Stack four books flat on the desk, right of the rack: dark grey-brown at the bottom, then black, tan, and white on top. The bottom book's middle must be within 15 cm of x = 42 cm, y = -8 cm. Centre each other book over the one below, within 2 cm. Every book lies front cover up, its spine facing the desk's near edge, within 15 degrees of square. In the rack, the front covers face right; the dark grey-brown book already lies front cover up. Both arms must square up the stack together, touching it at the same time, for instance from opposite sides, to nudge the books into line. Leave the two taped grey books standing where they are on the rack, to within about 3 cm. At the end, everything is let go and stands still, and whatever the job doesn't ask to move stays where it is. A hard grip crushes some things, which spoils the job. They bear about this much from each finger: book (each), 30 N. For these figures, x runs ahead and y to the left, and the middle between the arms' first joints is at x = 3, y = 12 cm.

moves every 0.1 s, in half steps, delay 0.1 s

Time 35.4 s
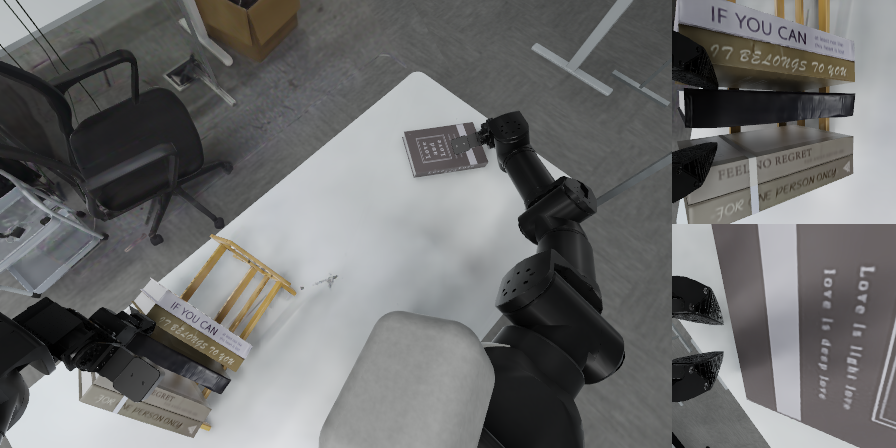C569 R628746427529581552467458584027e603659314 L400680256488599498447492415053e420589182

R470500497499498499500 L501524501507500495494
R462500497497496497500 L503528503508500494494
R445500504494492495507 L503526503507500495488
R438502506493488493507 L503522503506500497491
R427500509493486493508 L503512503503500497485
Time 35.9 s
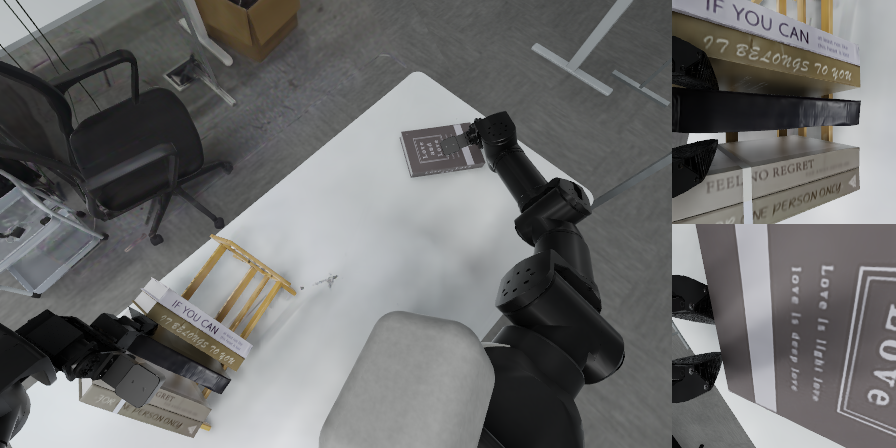C569 R617746427529581550461462584031e601661314 L400686257491600504447499415043e419592180

R427500506494486492505 L503506500503500497489
R420500505495484493506 L501502501501500499488
R422502502495482493505 L501502499500500500492
R425502499497482494506 L503498497500500500492
R425502496497484494500 L503496497499500499493
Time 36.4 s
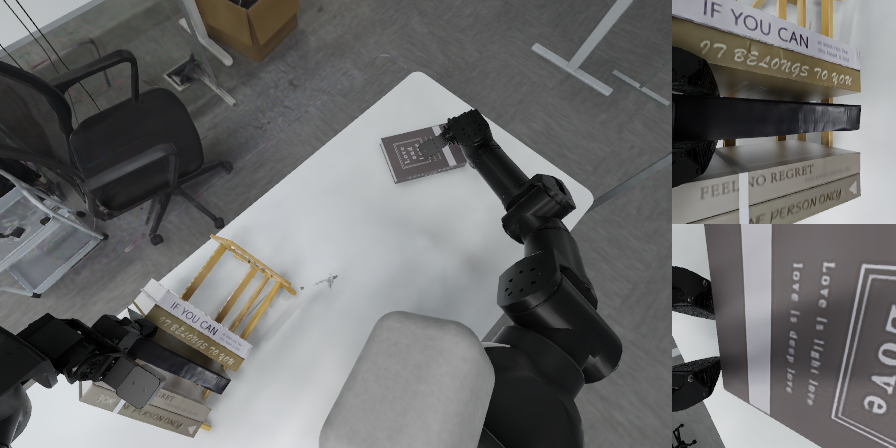C569 R599746428528581551447469579039e596662316 L400687257492600506448501415034e419593179

R426502492500484494500 L508486494
R423502489500482494500 L512478492499502501504
R426506481498484493506 L517468491
R424506477497484494505 L518464489
R419506470497482494510 L523458486
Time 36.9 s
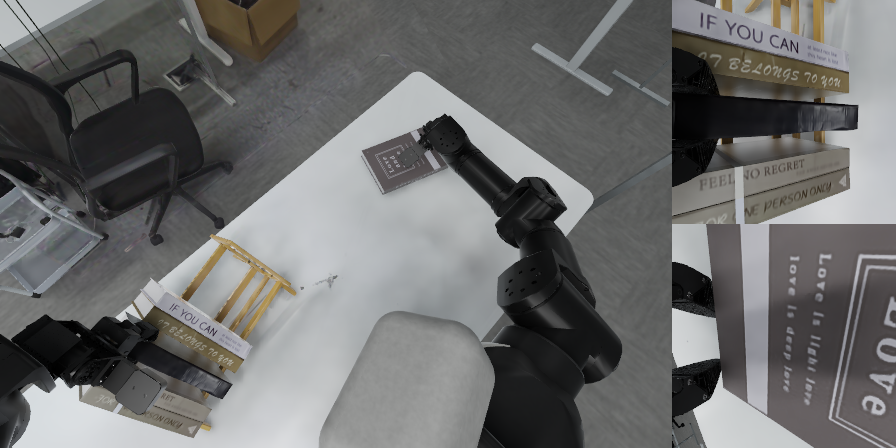C569 R580746426525580554435472571045e594665315 L404682255493600504447500415034e420591175

R419506464495484493507 L529454483
R416508456493486493511 L534448480
R413508450490488493508 L540444477
R415506447487492496508 L543440474
R417506443483494498505 L544438473
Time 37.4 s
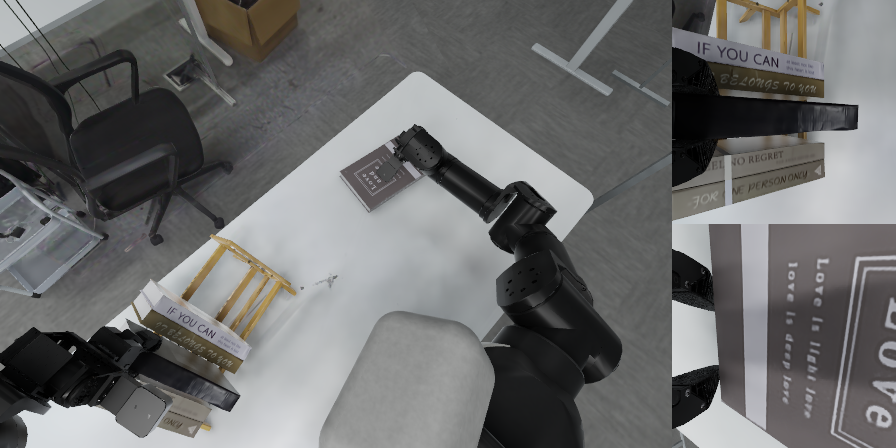C569 R560747415524583551427482565057e590668313 L413669249493600504447499415034e422588166

R421506438482496502500 L546438474
R422506434480498507500 L546440474
R428506431478500510500 L541442478
R430502431479500511500 L539446478
R433500431481502512500 L528460485
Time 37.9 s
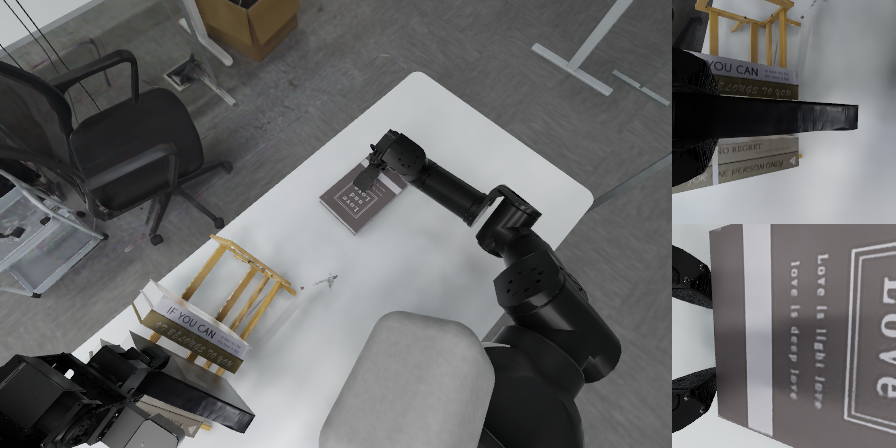C569 R542749398519592535427490567060e585671311 L424655242493600504447500415034e425586158

R434502427482502514500 L517474491
R439504431484502512500 L508488497
R445502436486502512500 L503494500
R452502446488502510500
R460502452489500509500
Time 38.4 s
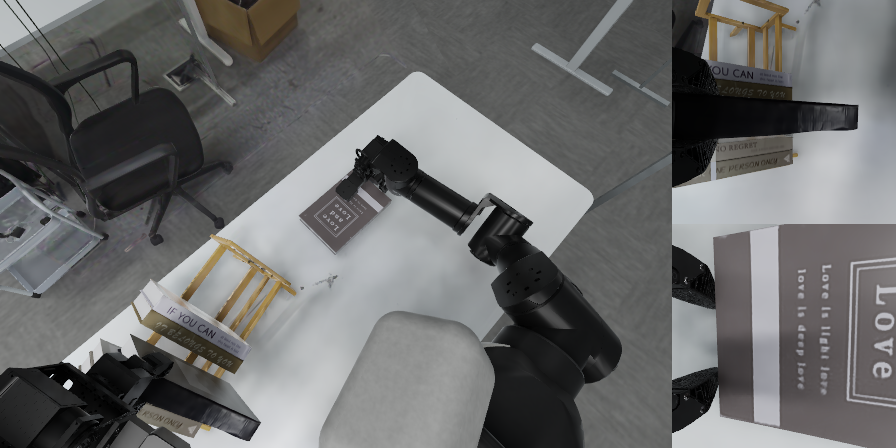C569 R527749382510597522429492570060e582675308 L426652241493600504447500415034e426586155

R472498466493500507500
R481494477496500504500
R495478490
R501462499 Le507488498
R512442511494502503494 Le507488498
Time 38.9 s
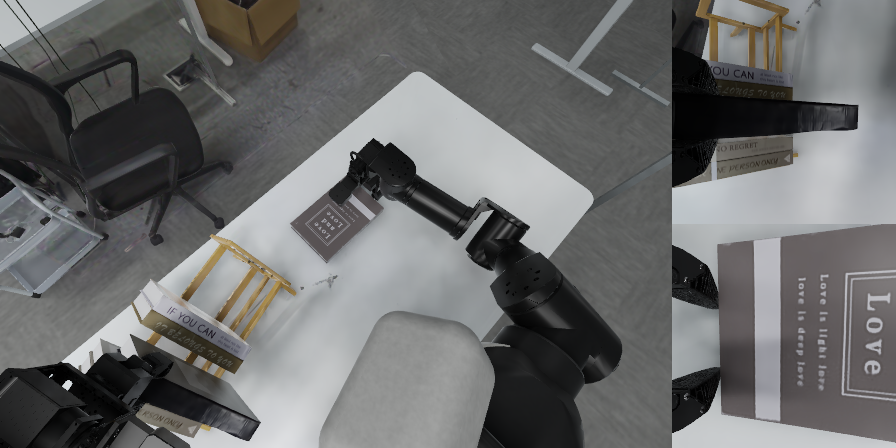C569 R523745377507598518429492570060e582674308 L426652241493600505447500415034e427585155

R515432516490502508494e527466533
R520416532480502517475e528448547
R526410537470500521478
R529412545466502526462
R526418543464504527472
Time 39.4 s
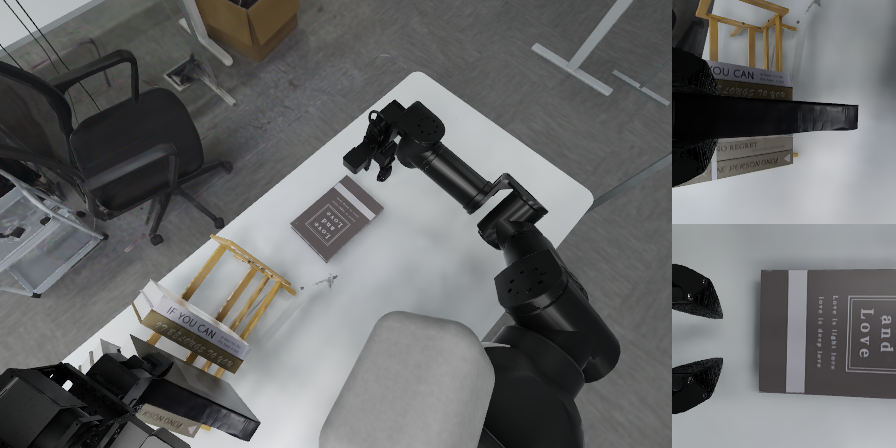C569 R527726382492600495428497570031e585665317 L426652241492600505447500415034e427584155

R521440533474504520477e491436546
R512458525484504512488e496446537
R509484511493500502495
R504496504
hold
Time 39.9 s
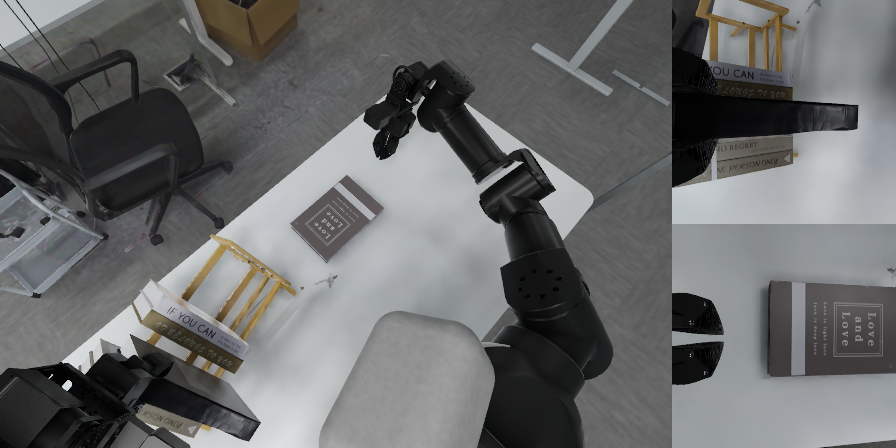C569 R530717386482597482430500571006e584655325 L426652241492600505447500415034e427585155

hold
hold
L528504517512500492500
L557510536525500488500
L585518553533500484500
Re513482506 L601522565542500481500
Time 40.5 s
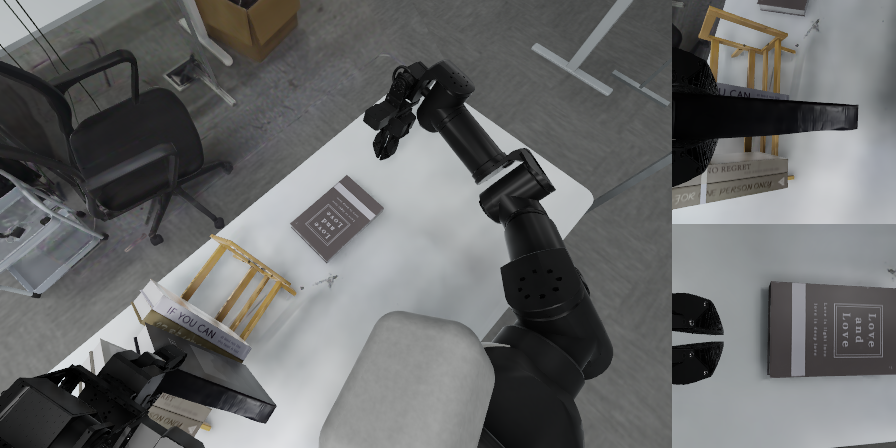C569 R530717386482597482430500571006e584654325 L436654249500598520449518416034e427588152

Re517478508 L605530569544500481500
R504500501 L607536570545500484500
L607540570542498484500
L607546570540498485500
L600554572538494486500
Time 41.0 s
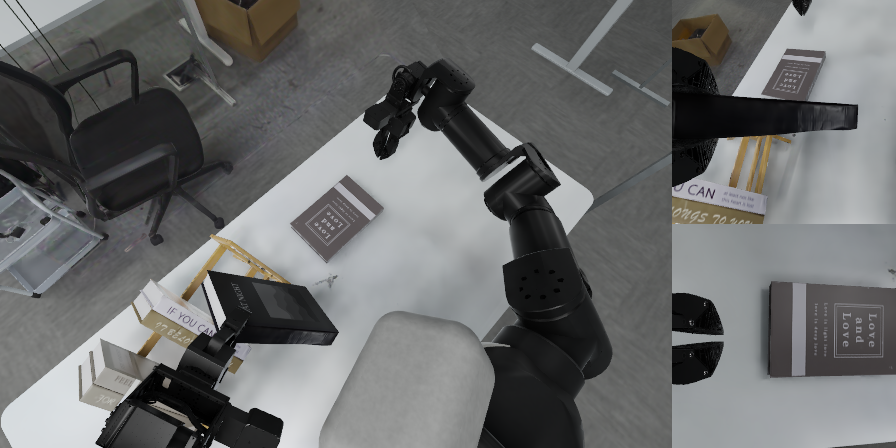C569 R530717386482597482430501571006e585652326 L460660271511579560457558431034e424595155

Re515478508 L600562572535494486500e466494618
Re513476509 L594572572532492486500e459518666
R506498503 L594580572529492483500
L584590574526490480500
L577596576525490479500
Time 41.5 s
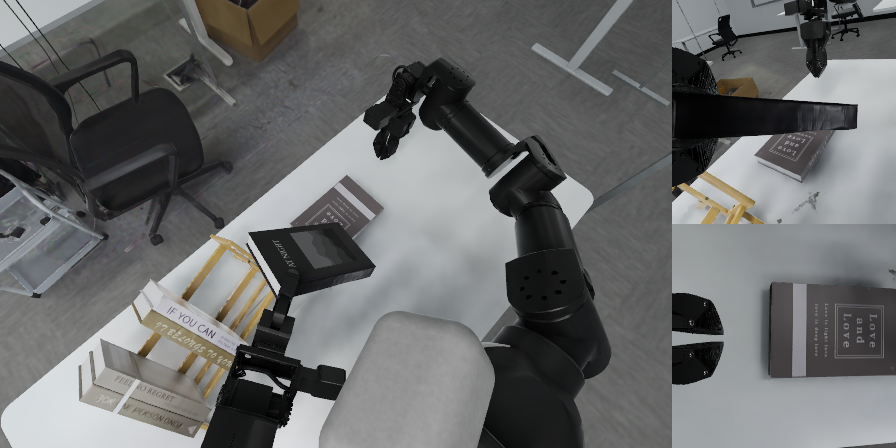C569 R530717386482597482430500571006e587649326 L479675293511553584472583451034e419606188

L559604578522486479500
Re510480507 L550606578522484479500
R497502500e507480507 L540606580522480479500
R499504501 L535608581520480478500
R479510500 L529608581522480479500
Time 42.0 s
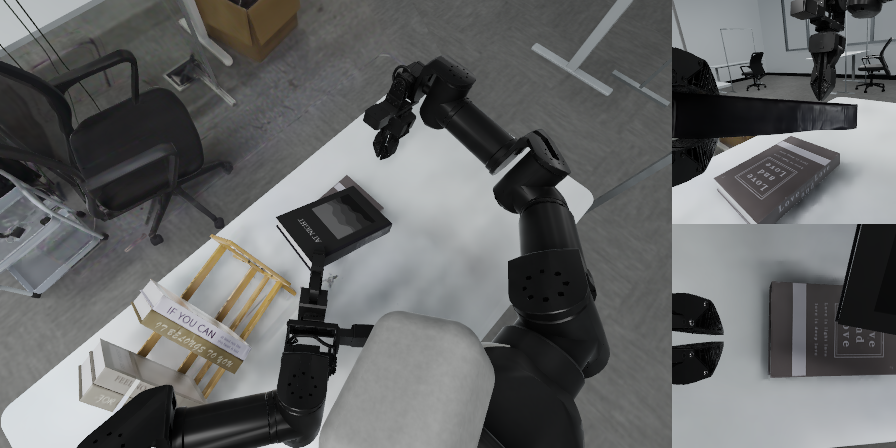C569 R530717386483597482430501571006e586648327 L490700314505531595494595469034e429645212

R465516500 L523608581520478481500
R448524498 L519602571516480482500
R440528497 L514594562515482484500e599600493
R441528490 L506578541511488491500e577572489
R450526487 L502570518504492496500
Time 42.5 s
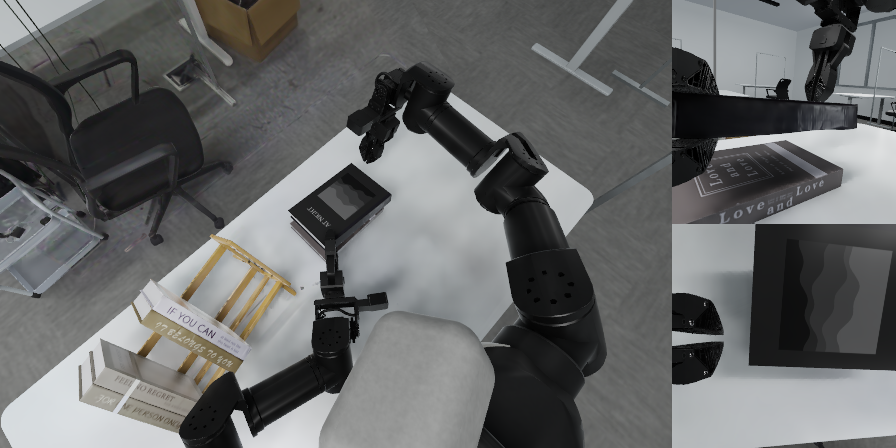C569 R518723386482597482430500571006e578650328 L494723331495516599510598484034e449672214

R460526482e486500501 L499546507
R465526476e496502499 L500534503
R473524476 L500520500
R472524474 L500512500
R481520480 Le506512487
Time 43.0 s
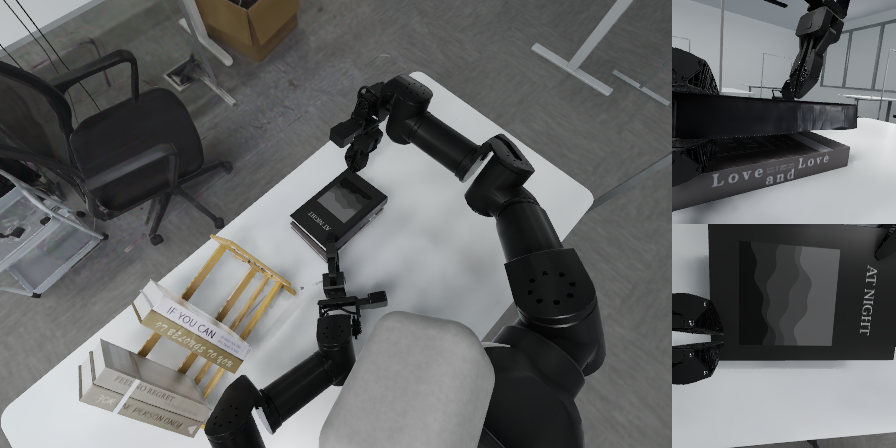C569 R509729381482597482430500571006e574652327 L494731332493516599511598485034e456677213

R488514486 Le506512484
R496508496 L498504496
R498504496
hold
hold
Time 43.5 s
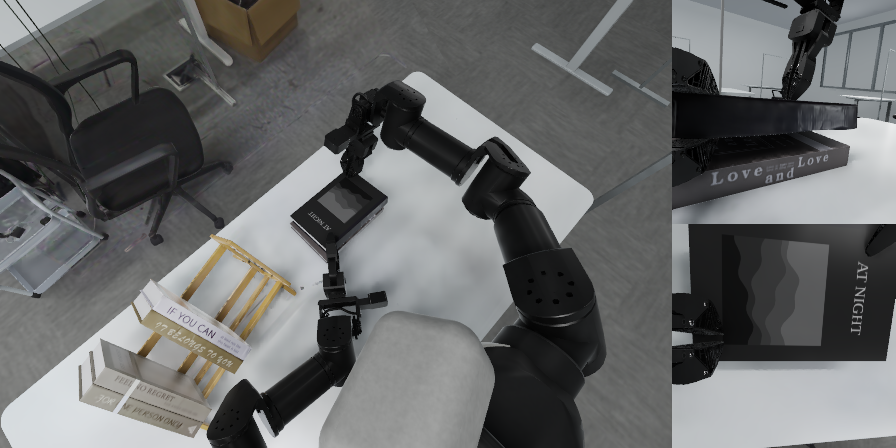C569 R507730379482597482429500571006e574653327 L494731332493515599511598485034e457678212

R503504500
R503504500
hold
hold
hold
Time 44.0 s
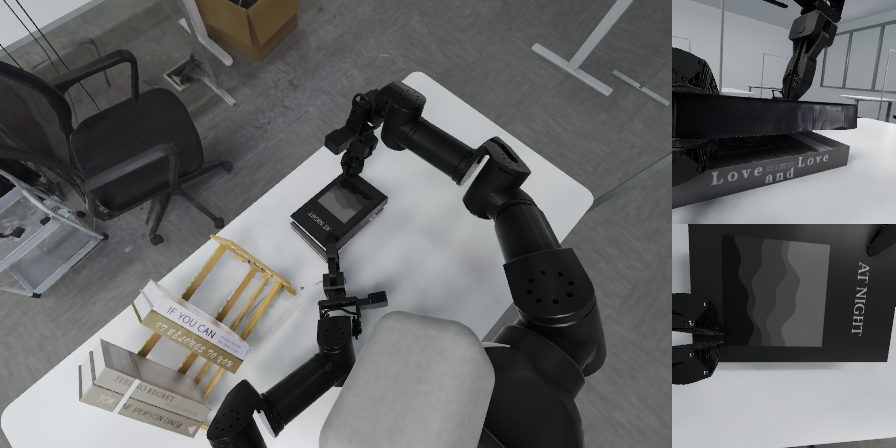C569 R507731379482597482430501571006e574653327 L494731332493515599511598485034e457678212

hold
R499502501
R499510499
R496514496
R497512494
R500510497
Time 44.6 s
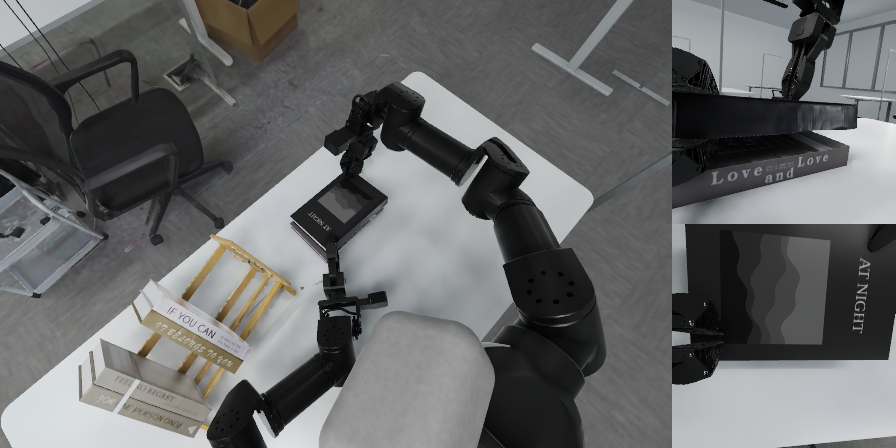C569 R507732379482597482430500571006e573653326 L494731332493515599511598485034e457678212

R500510497
R500508497
R500508497
R501508496
R501508496
R501508496
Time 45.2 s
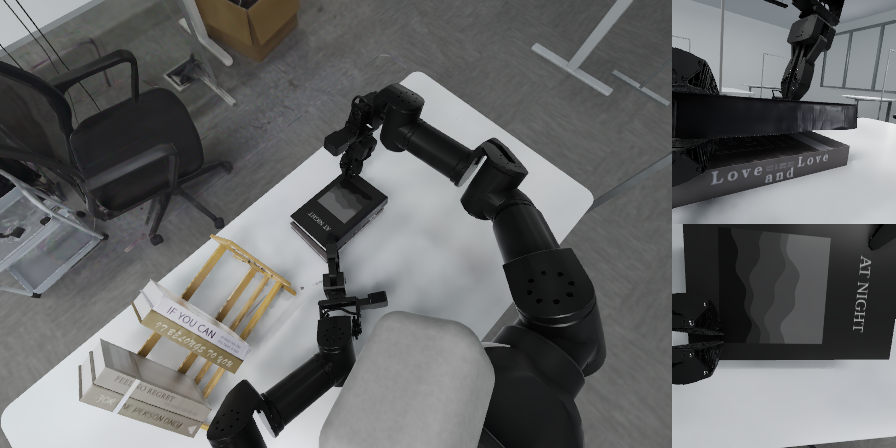C569 R506732379482597482430500571006e573653326 L494731332493516599511598485034e457678212

R501508496
R501508496
R501508496
R501506496
R503506497 L500498500501500499509
R503506497
R503506497 L501496499500500500514
R503506497 L500494497500500500507
R503504497 L500492494500500500514
R503504497 L497490492500500500508
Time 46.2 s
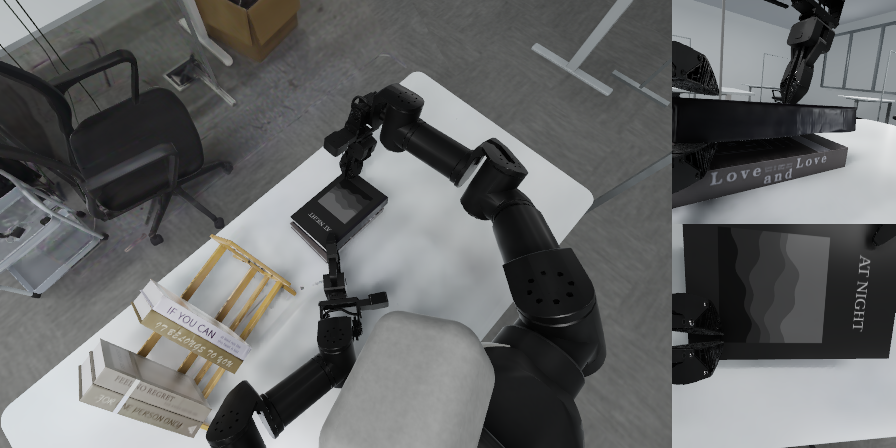C569 R506732379482597482430500571006e573653326 L494730331493515599512598485043e456679210

R503506497 L499492486500500500511
R503506497 L501496482500500500507e496508478
R503506497 L502502477500500500505e497512473
R503506497 L500512473
R503504497 L500514473
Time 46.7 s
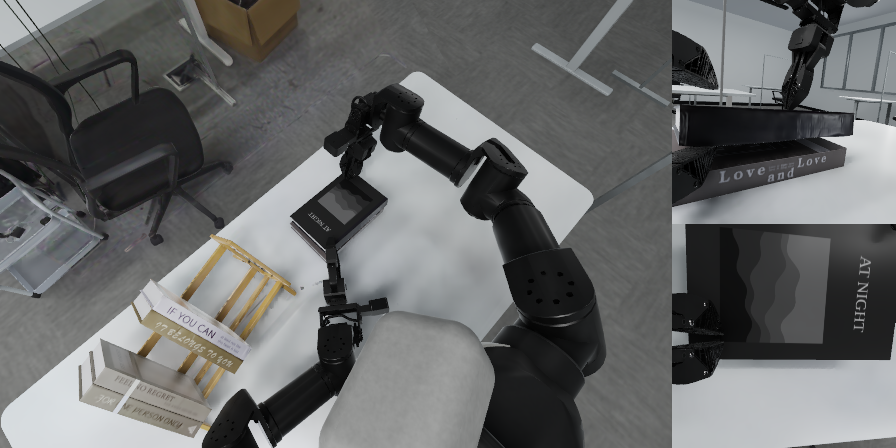C569 R506733379482597482430500571006e573653326 L494730326493515599512598486054e455680207

R503504497 L502514474
R500504497 L504514469
L504512463
L496498453492508500500
R499500501 L490484445486512501500
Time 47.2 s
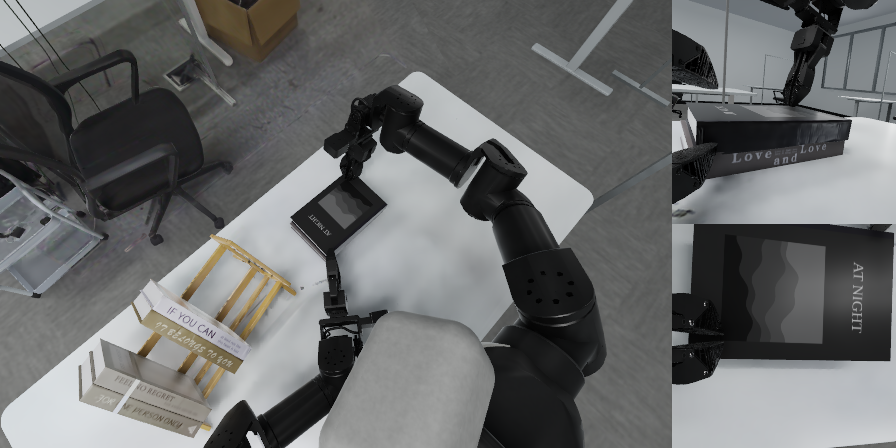C569 R507734378482597482430501571006e573654326 L495732318495518598512598483054e449677201

L472448442478520504508e398434461
R499500501 L467428435468526503508
L448404436465526506516
L445398436462526509512
L434396442461522513518
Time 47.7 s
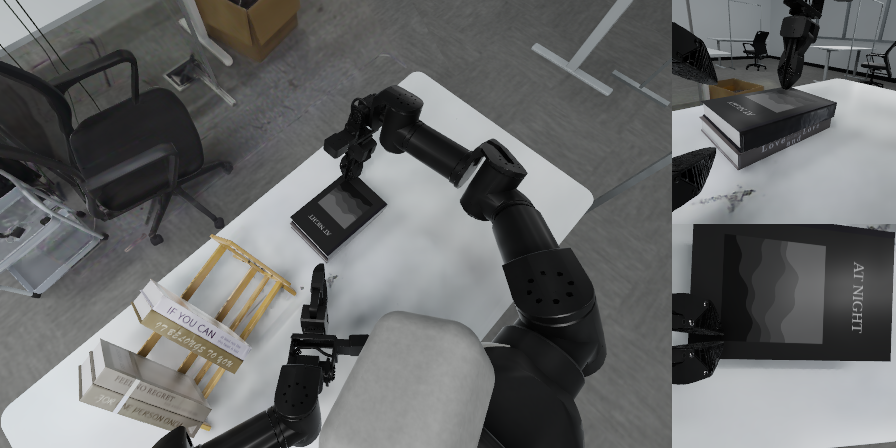C569 R507734378482597482430501571006e573654326 L486716301513547587502588452068e427655190

L425398448461518516513
L413402456466516520516
L402406462467516521511
R499502501 L391414468467514521510
L381416476470512521506
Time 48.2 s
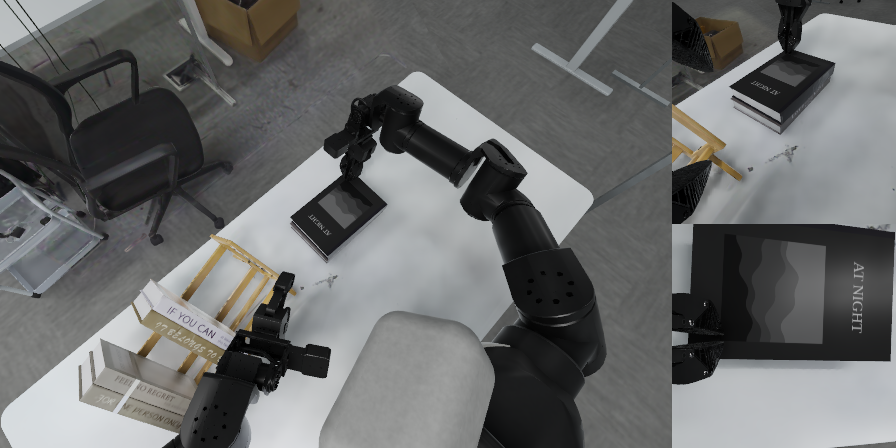C569 R507734378482597482430501571006e573654326 L467697286517578561480563425088e415622178

R500500500 L376422479470510521500
L374426477468510523500
L376430479470512524500
L377432480471512523500
L379436479468512520500
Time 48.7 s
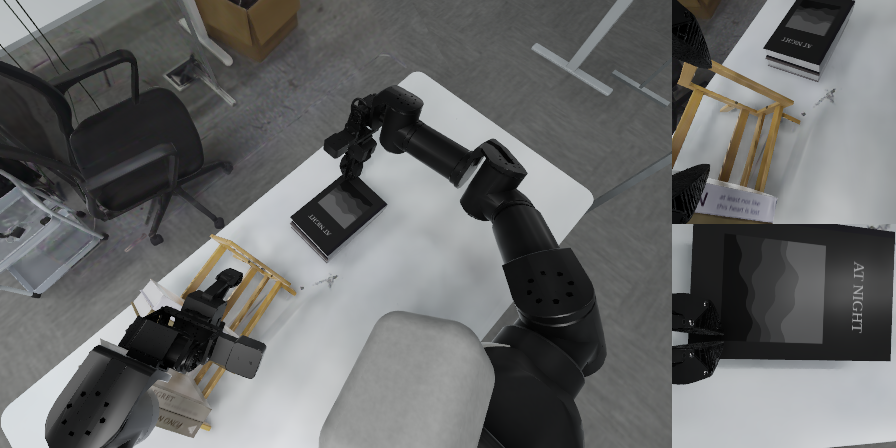C569 R507734378482597482430500571006e573654326 L438681278507595532460532414091e416607174

R500502500 L379438479468512520500
L386444483471510520500
L397450485474510520500
L429466489482506514500
L452478494489504506500
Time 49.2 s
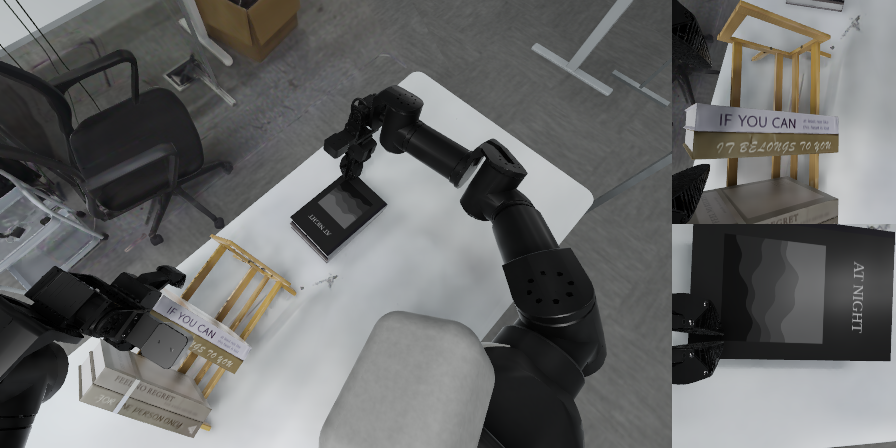C569 R507734378482597482430500571006e573654326 L413668272494600508448503415091e417600184

L477490495494502503500
L490496499
hold
hold
hold
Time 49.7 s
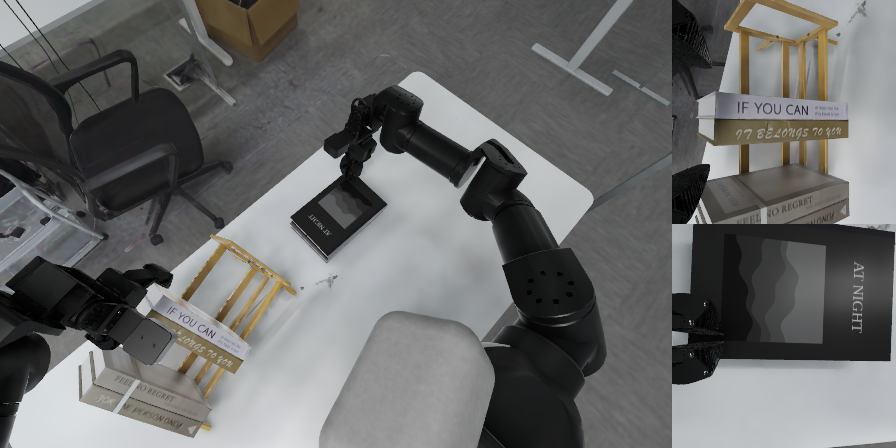C569 R507734378482597482430500571006e573653326 L410667272492600505447501415091e417599186

R503490503 L499516499
R506478505 L499534499
R516464512 L500554497
R524454519 L500564494
R539454525 L500568497
R548458528 L499566499
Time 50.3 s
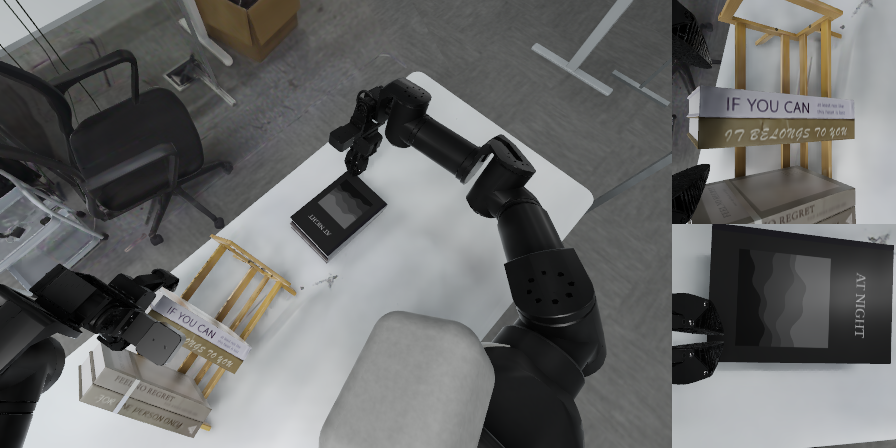C569 R512727381483597481430501571006e577651327 L409679272492599506447500415091e417602186

R558462529 L500556500
R561466528 L500548500
R561468528 L500532500499502499490
R556470524 L500520500499502499490
R539476519500502503500 L499510501500500500477
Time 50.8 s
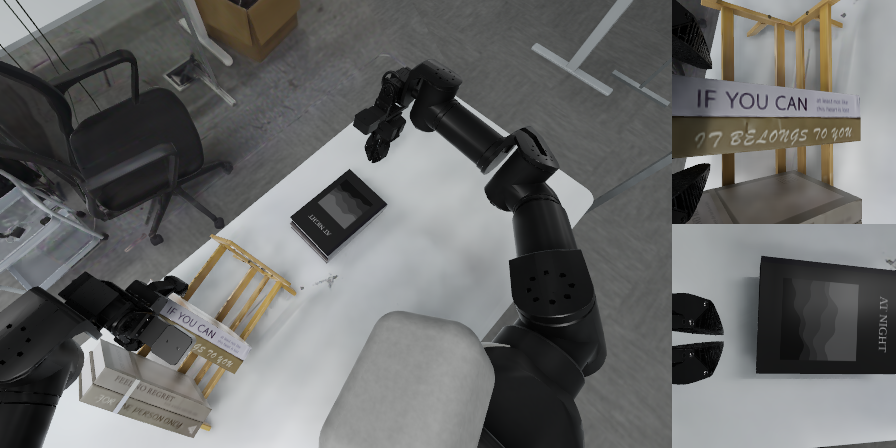C569 R527720387483597482430501571006e584647328 L409689272492600505446500416086e416606188

R525482514 L500506500500500500481
R510490507 L503502500500500500478
R503492503e504488504 L503502500500500497486
R499494501e504488504 L503502500500500497492
R500494503 L500502500500500500495
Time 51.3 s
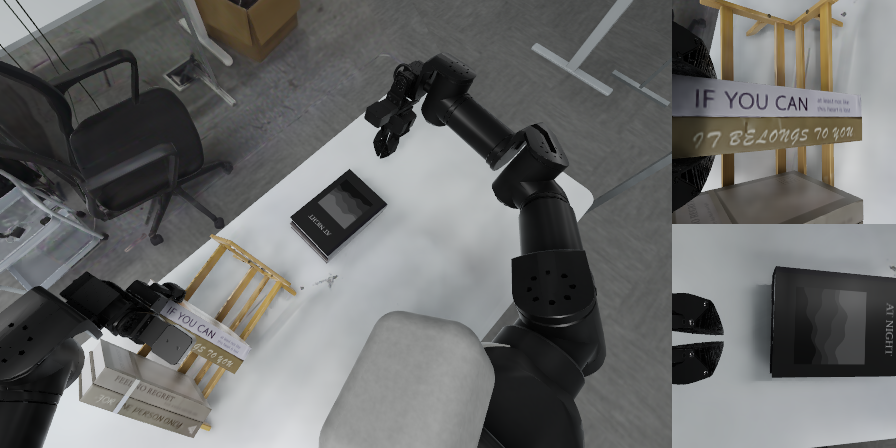C569 R531718389482597481430500572006e586645329 L409689272493600505446500416064e416606188

R497494503 L501502501500500500495
R497492503 L501502501500500500495
R499496501 L503500500
L504498498
L510484495
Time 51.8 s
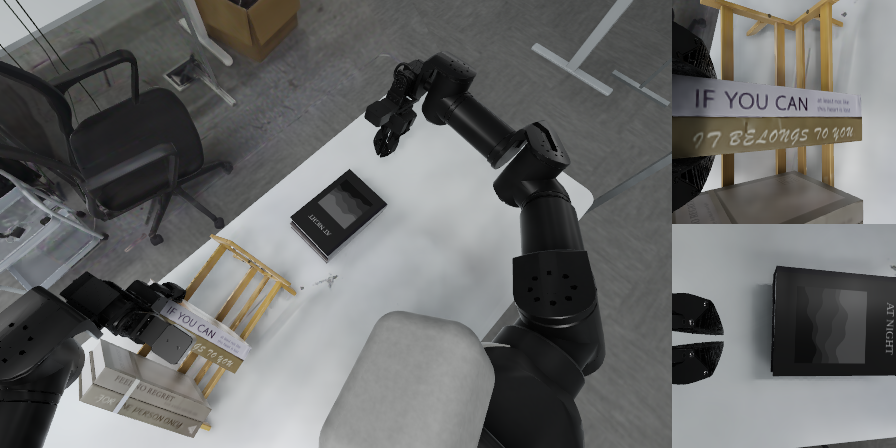C569 R530717389481597482430500572006e587644329 L409689272492600505447500415064e416606187

L514472491
L521454489
L522442488
L521438489
L519442488
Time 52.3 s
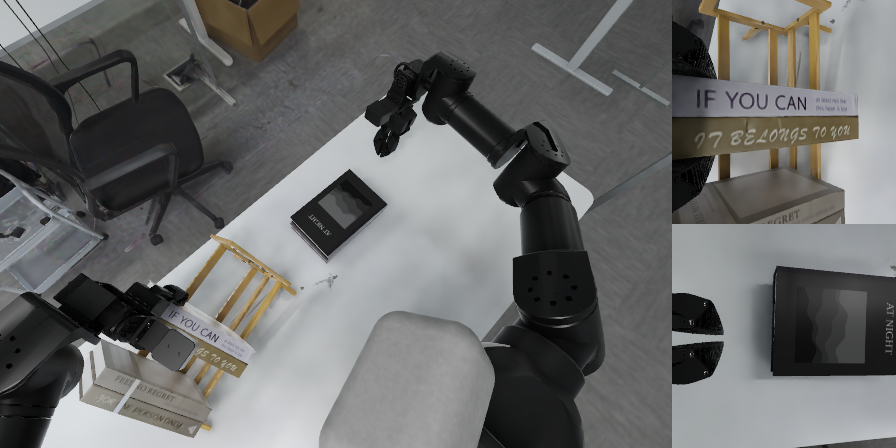C569 R530717389481597482430500572006e587644329 L414679268493600504446500416064e416603184

Re503488503 L514458491
Re504486504 L508470497
L504484498
L500490500
L497494500
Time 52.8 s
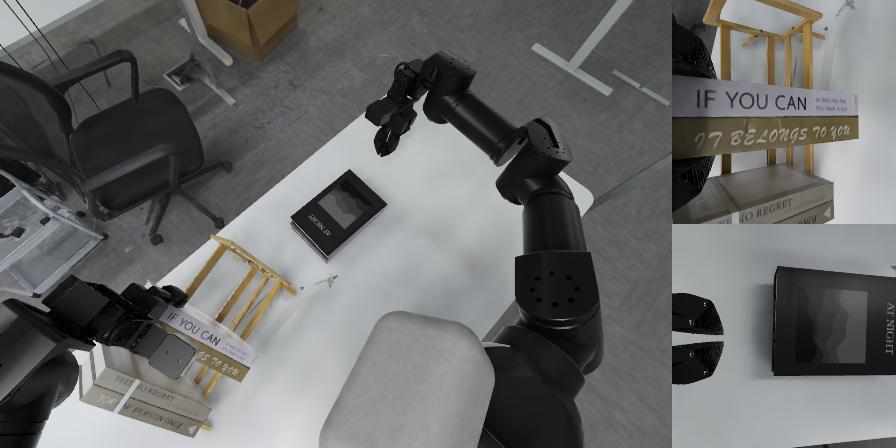C569 R530717389481597482430500572006e587642329 L417674267493600505446500416064e417601181

L497494500
L497494500
L499494501
L499496501
hold
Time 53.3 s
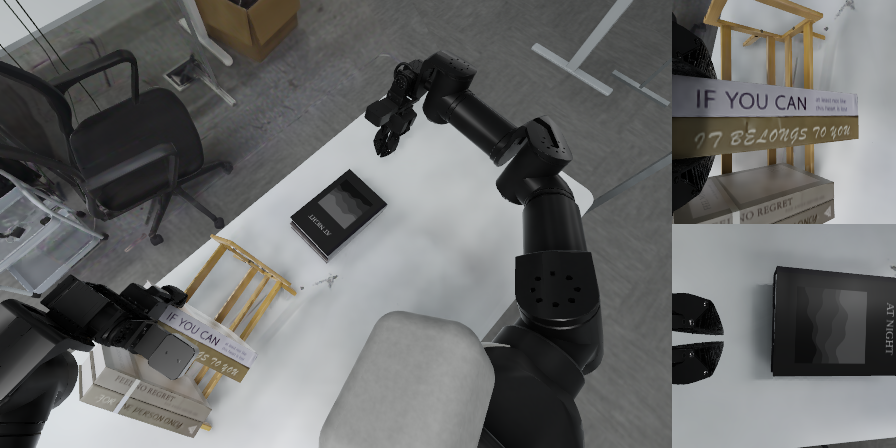C569 R530717389481597482430500572006e587642329 L416674267493600505446500416064e417600181

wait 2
L522478506507502495490
L545456514512502492490
L573436521522504488504
L592432524528506485500
L606440529530504482500
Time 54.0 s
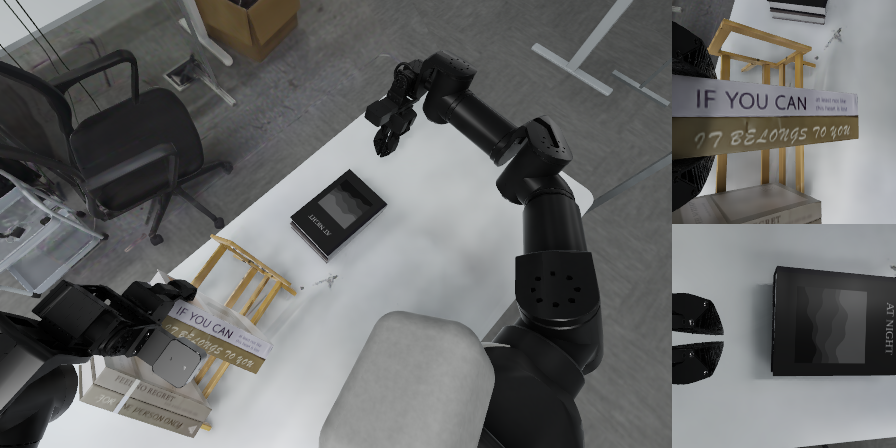C569 R530717389481597482430500572006e587642329 L430662271501598518446516418064e417599176

L615452532532500480500
L619474538534498480500
L618490546537496483500
L616516551539492484500
L614530556539488484500
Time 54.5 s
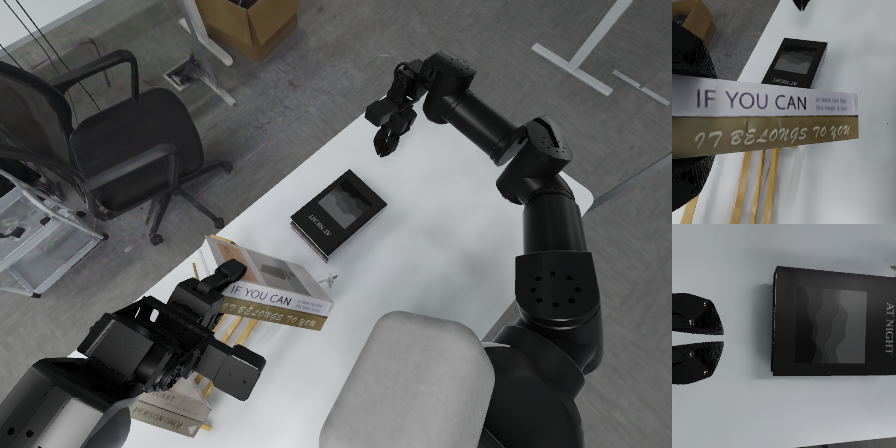C569 R530717389481597482430500572006e587642330 L458656284515585551455552427064e417601173

Re502488504 L606550559537486483500
Re502488504 L600564562536486484500
L588584561535484483500
L584594563533486482500
L571608562529484480500
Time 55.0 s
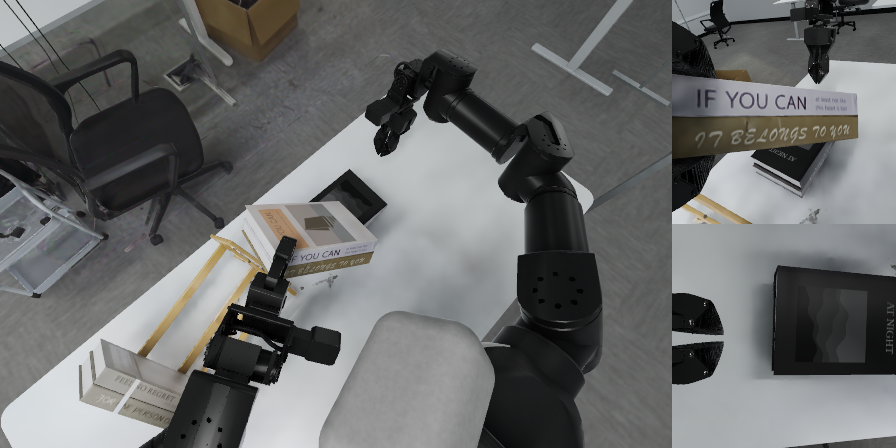C569 R530717389481597482430500572006e587641330 L477669304513557581476581447064e417615189

R499500499 L562612562526482480500
R489492498 L551616566526480480500
R480486498 L547614567527480479500
R463476493 L541616567526480480500
R451468491 L536614571526478480500
